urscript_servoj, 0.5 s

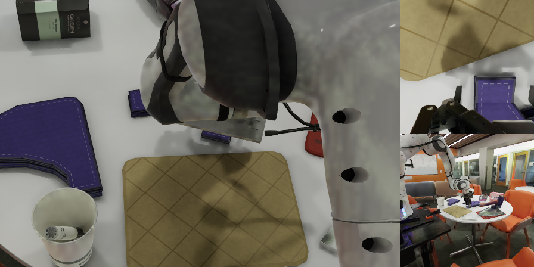R joints 13 55 -6 -102 7 164 18, 649 62 16, 12 -4 -99, 28 96 0, 85. Camera -14 191 871, 60 -9 -79, -5 -100 8
servoj([0.2226, 0.9619, -0.1098, -1.7813, 0.1230, 2.8604, 0.3193])
rq_move(8)

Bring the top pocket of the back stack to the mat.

servoj([0.2248, 0.9555, -0.1112, -1.7906, 0.1227, 2.8596, 0.3204])
